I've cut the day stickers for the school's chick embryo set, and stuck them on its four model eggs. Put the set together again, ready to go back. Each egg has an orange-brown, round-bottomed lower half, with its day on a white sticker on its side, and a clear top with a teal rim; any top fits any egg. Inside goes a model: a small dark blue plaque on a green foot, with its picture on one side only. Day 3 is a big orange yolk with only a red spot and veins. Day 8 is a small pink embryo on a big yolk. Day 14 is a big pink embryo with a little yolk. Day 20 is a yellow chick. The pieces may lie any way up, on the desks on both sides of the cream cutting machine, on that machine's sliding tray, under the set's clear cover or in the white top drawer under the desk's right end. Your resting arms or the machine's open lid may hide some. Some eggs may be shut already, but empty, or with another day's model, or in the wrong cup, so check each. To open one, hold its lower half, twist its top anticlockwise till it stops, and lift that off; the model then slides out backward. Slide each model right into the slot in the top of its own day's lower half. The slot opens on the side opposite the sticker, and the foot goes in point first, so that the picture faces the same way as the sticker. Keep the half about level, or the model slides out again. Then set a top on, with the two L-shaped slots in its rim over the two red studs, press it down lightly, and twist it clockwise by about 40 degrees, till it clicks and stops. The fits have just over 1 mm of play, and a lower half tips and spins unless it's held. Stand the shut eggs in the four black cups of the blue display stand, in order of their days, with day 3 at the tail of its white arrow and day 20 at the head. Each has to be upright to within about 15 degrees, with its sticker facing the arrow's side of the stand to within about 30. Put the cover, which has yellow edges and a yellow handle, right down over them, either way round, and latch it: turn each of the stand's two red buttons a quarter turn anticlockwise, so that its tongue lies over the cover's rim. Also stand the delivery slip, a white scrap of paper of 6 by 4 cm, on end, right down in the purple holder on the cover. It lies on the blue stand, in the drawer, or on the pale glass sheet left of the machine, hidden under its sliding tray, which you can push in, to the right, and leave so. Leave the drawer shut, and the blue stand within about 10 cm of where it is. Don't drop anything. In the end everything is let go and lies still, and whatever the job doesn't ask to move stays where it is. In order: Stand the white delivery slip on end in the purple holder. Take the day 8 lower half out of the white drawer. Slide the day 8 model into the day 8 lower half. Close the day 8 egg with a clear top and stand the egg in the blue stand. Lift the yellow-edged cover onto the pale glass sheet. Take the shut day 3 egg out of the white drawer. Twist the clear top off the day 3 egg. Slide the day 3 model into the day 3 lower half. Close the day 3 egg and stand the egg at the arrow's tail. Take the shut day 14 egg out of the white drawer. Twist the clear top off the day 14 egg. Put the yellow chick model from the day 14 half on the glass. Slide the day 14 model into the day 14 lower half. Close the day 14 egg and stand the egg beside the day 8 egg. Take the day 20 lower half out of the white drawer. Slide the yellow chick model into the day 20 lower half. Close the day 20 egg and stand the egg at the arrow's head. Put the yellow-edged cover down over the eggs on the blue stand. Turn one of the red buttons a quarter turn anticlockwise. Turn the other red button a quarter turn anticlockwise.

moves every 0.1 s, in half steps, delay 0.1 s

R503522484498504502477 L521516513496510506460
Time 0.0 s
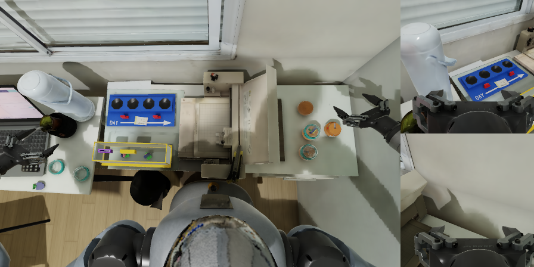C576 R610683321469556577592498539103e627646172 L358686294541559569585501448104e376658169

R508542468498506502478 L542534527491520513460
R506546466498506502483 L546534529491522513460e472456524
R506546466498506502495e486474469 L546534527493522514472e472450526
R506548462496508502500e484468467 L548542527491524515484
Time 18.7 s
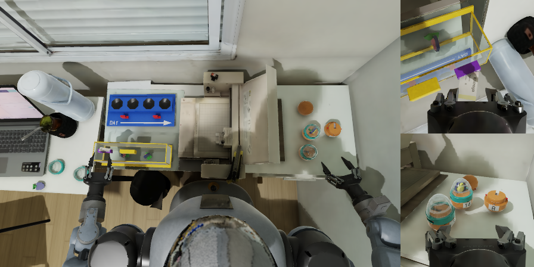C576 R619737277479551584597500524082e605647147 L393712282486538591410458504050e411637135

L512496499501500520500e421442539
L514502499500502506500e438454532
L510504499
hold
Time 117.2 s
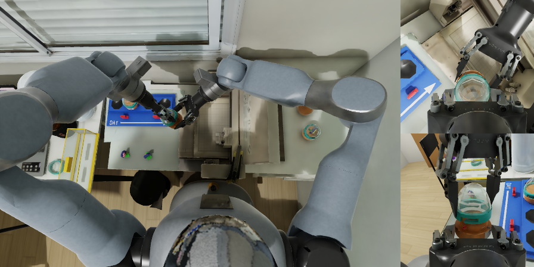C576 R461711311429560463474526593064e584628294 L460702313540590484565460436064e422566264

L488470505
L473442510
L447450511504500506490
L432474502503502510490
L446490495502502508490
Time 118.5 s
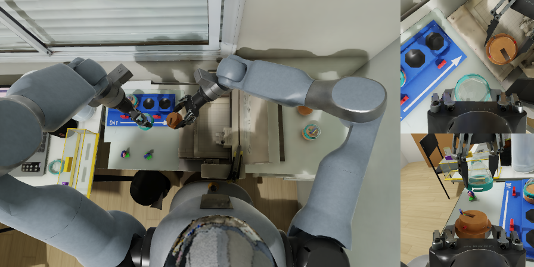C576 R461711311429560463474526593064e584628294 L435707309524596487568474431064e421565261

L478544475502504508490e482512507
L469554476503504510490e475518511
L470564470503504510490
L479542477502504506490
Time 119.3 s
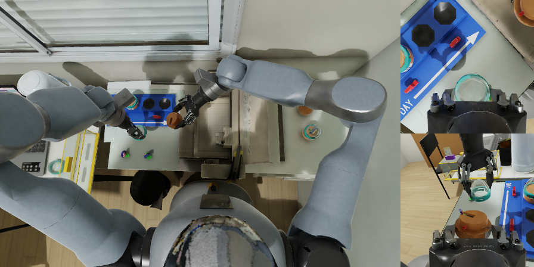C576 R461711311429560463474526593064e584628294 L423727303509599495567490426064e416570267

L489544481502504506490
L489552491506504508490
L491556483504504508490
L495544486504504506490
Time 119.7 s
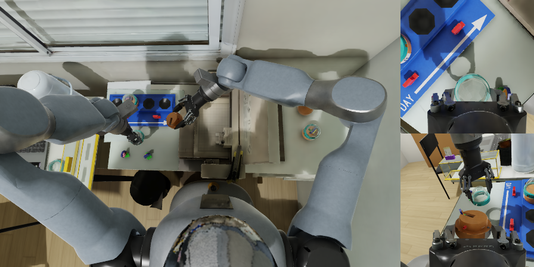C576 R461711311429560463474526593064e584628294 L418736301503600498566497425064e413575271

L499530488e487522513
L503526490e485520511
L502524494
L502522500
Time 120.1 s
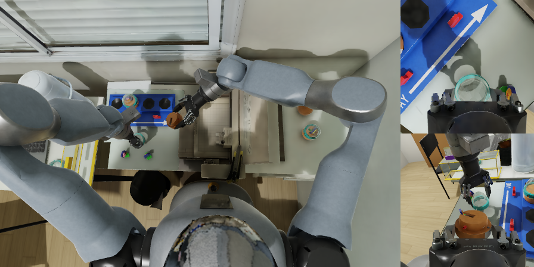C576 R461711311429560463474526593064e584628294 L418743299501600499565499424064e412580275

L502516502
L502514502
L504514500
L504514500
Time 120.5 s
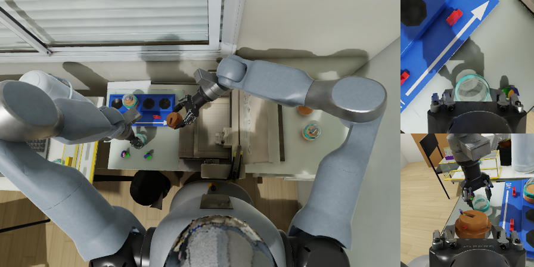C576 R461711311429560463474526593064e584628294 L417746299500600499565499424064e411583277

L502514500
L502510500
L502504500
L504502502
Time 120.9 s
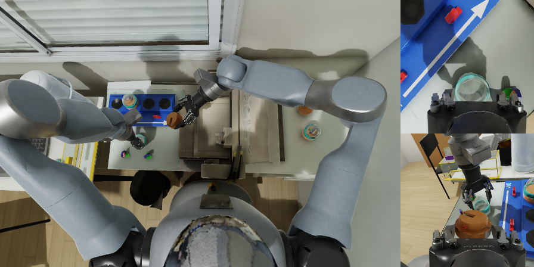C576 R461711311429560463474526593064e584628294 L417748299500600499565499424064e411584278

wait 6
L500502500
L500506500
L500506500
L500506500
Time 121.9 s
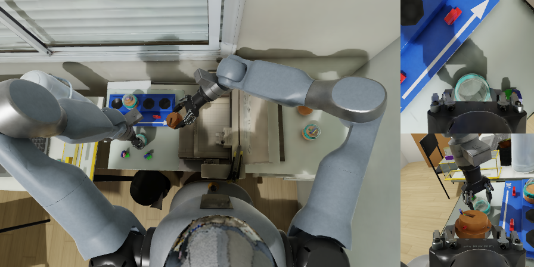C576 R461711311429560463474526593064e584628294 L418749299501600499564499424064e411585279

L500506500
L500508500
L500508500
L500500500
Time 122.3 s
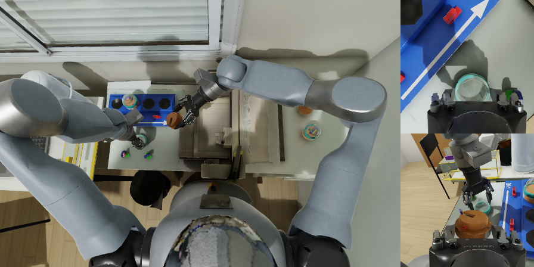C576 R461711311429560463474526593064e584628294 L418749299501600499564499424064e411586279

hold
hold
L500496498
L500496498
L500496498
L498498496
L498498496
L498498496
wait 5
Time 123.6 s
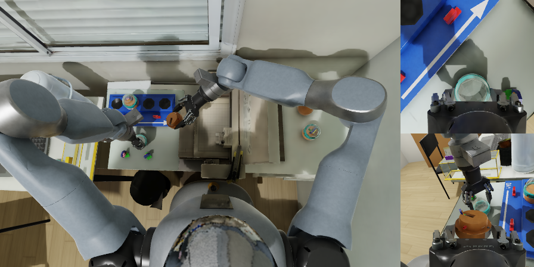C576 R461711311429560463474526593064e584628294 L418749299501600499565499424064e411585279

L500500500500500500514
L500500500500500500511
L500500500500500500509
hold
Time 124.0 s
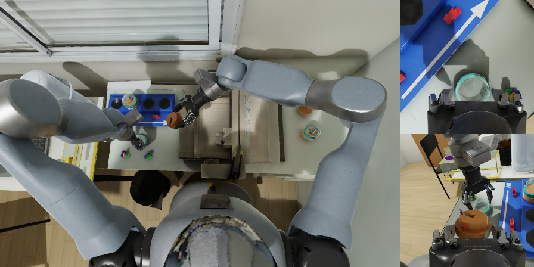C576 R461711311429560463474526593064e584628294 L418749299501600499565499424072e411585278

hold
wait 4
L500472500500502500500
L500442500
L504410498498514506500
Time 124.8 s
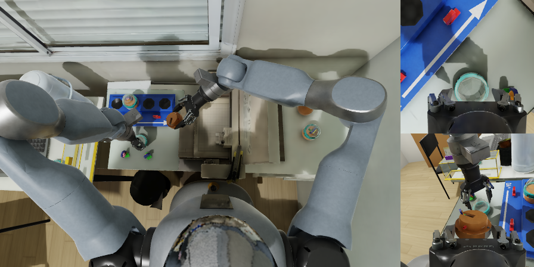C576 R461711311429560463474526593064e584628294 L418745299501600499564498423073e412582276

L509396491496526508500
L526410468498520506500e519428425
L538430442500506502500e499442422
L546470433502496496500
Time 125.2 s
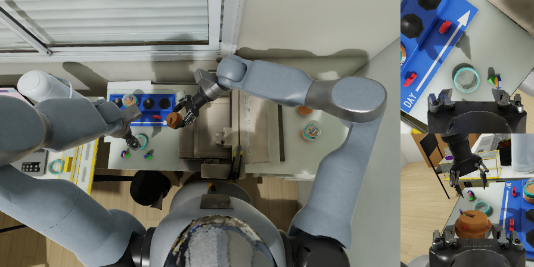C576 R461711311429560463474526593064e584628294 L421727295497600497555499416073e416568264

L533500446502492496500
L525512453500490496500
L518510465502492498500
L509504479
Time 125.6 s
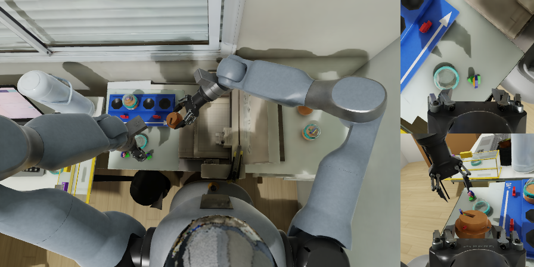C576 R461711311429560463474526593064e584628294 L427726285499600499559500419073e414565258

L505512488500498498500e484510503
L500518500e483516511
L500520500
L500514504
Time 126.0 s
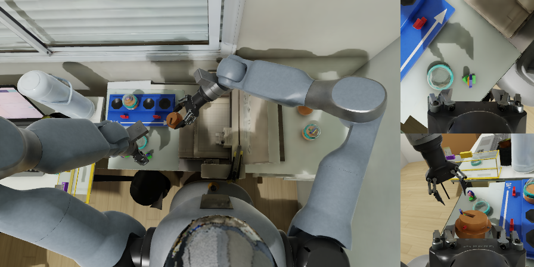C576 R461711311429560463474526593064e584628294 L427729282500600499561499420073e412567259

L502512504502498500500
L502512504
L504514502
L504514502
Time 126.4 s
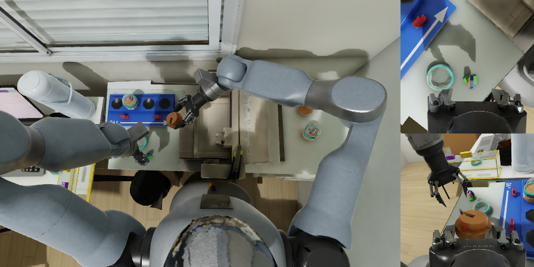C576 R461711311429560463474526593064e584628294 L427731282499600500561500421073e411569261

L502508504
L502502506
L502500506
L502500504
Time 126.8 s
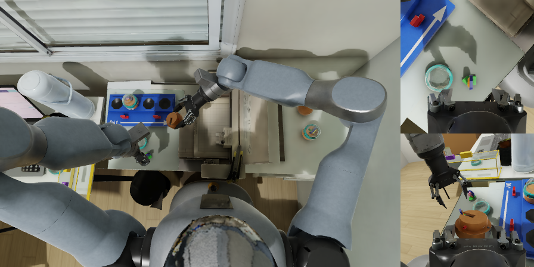C576 R461711311429560463474526593064e584628294 L428732282500600499561500421073e411570263

L502500504
L502500504
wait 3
L500520502500502500460
L500536504500502500460
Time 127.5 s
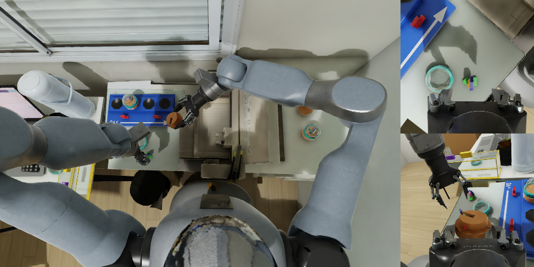C576 R461711311429560463474526593064e584628294 L428733283500600500561500421069e411570264

L500532500498502500464
L500526500500502500482
L500524502500500500493
L500522498
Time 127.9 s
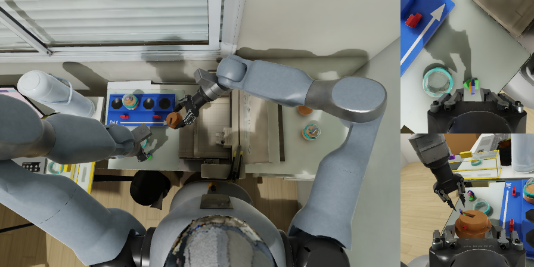C576 R461711311429560463474526593064e584628294 L428739283500600500560500420029e410575269

L500518502
L500516500
L500514500
L500512500e488514505
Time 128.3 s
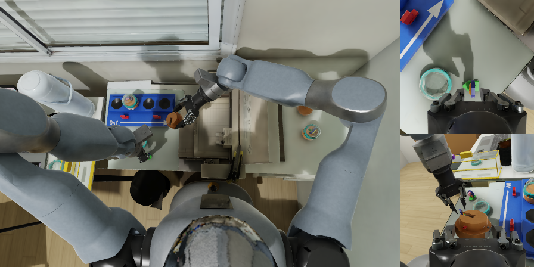C576 R461711311429560463474526593064e584628294 L428743283500600499561500420028e410579272

L500512500e488514505
L498512498
L498508500
hold
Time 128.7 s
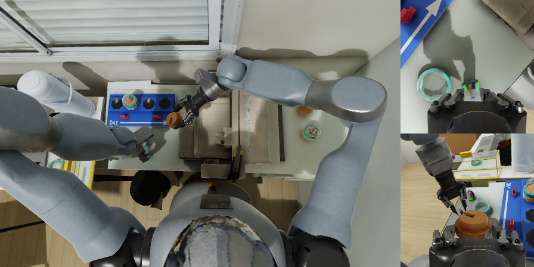C576 R461711311429560463474526593064e584628294 L428745283500600499561500421028e408581274

hold
hold
hold
L500500500500500500472
L500500500500500500472
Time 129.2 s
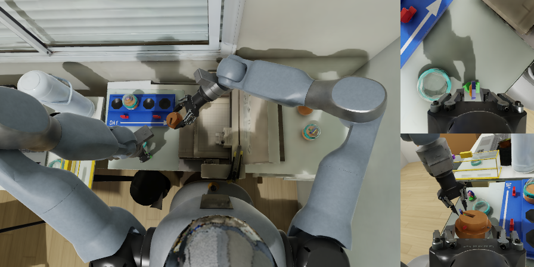C576 R461711311429560463474526593064e584628294 L428745283500600499561500421023e408582274

L500500500500500500482
L500500500500500500491
L500500500500500500491
L500500500500500500491
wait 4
L500470500
L502440500500502500491
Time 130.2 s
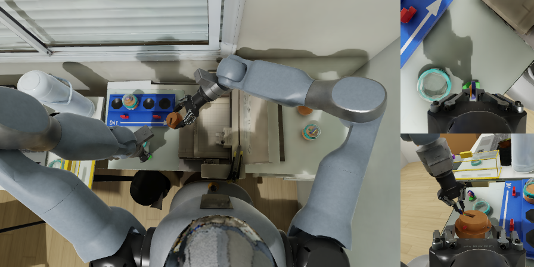C576 R461711311429560463474526593064e584628294 L428744283500600499561499421011e408580272

L506416502498516494491
L512410503497530488491
L517414513499532486491e491446415
L525420518499532486491e489462425
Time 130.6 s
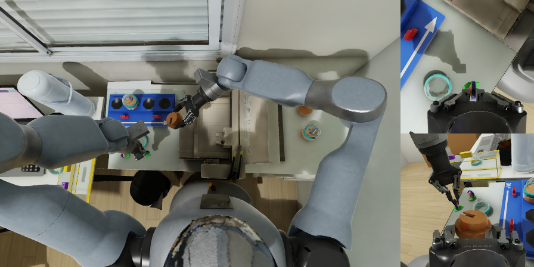C576 R461711311429560463474526593064e584628294 L431726284507600496545493411011e409568258

L529424522499532484491
L532426526501532482491
L530428526503530482491
L530430526503530482491
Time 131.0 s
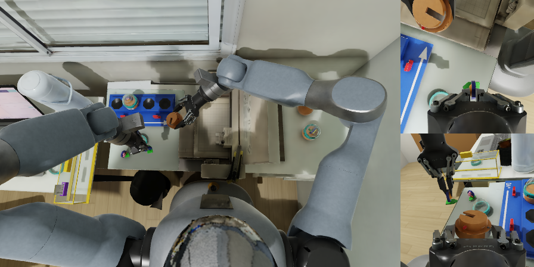C576 R461711311429560463474526593064e584628294 L437714286517598492525488404011e407563247

L532432526503532480491
L534436526505530478491e466508470
L536440528505530478491e461514476
L538442526505530478491
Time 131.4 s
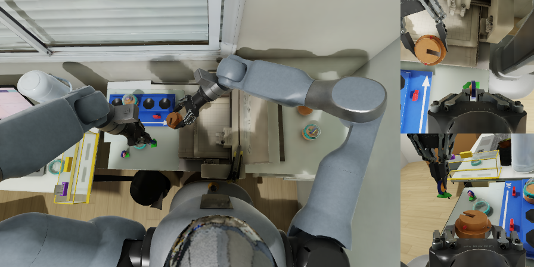C576 R461711311429560463474526593064e584628294 L444701290529595488500488401011e403563241

L536460532507526480491
L532480532507520484491
L526494526505518486491
L515496515502510492491
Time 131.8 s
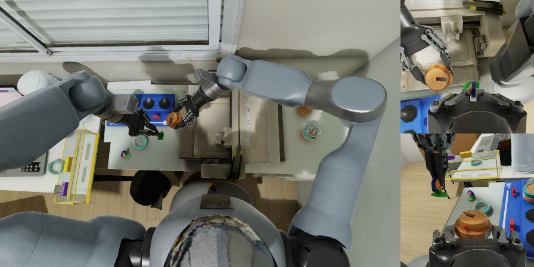C576 R461711311429560463474526593064e584628294 L452694296539591486481493402011e398566242

L507504512
L509510511
L509512511
L507510508e497508514
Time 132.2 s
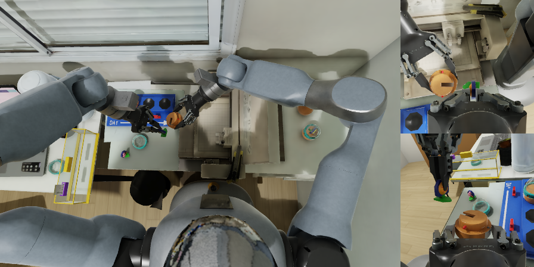C576 R461711311429560463474526593064e584628294 L454695298541590486478494403011e398568245

L506508508e495508512
L506508508
L504508508
L504508508
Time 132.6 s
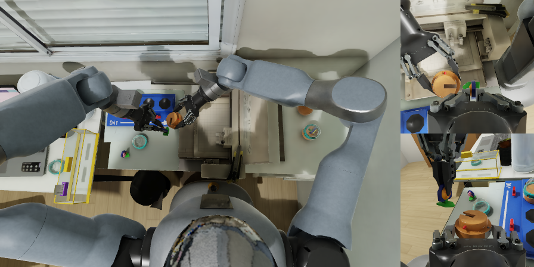C576 R461711311429560463474526593064e584628294 L455697300541590486478494403011e398569248

L502506506
hold
hold
hold
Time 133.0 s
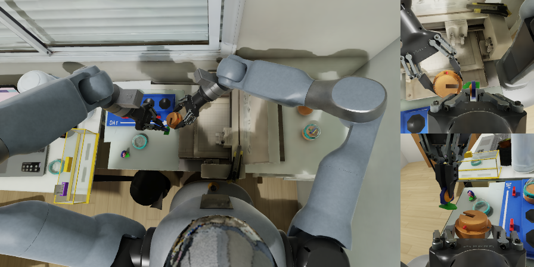C576 R461711311429560463474526593064e584628294 L455698301541590486478494403011e398570249

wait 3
L502502502500502500491
L504506506502504502491
L506508508502504504491
L506508506
L504508506
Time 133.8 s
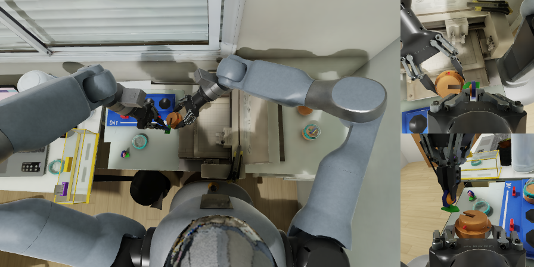C576 R461711311429560463474526593064e584628294 L456699302539591486477495403011e399570251

L504508506
L504506504
L504506504
L504508504
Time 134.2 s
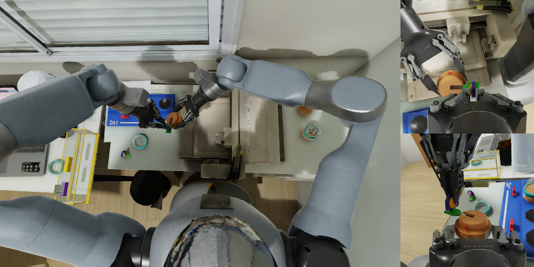C576 R461711311429560463474526593064e584628294 L457700303539591486477495403011e400570253

L504506504
L504502506
L503500510
L502500506
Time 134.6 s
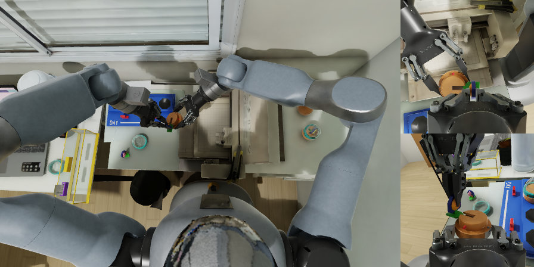C576 R461711311429560463474526593064e584628294 L458701304539591486477495403011e401571255

L502500506
L502500508
L501500512
L501500512
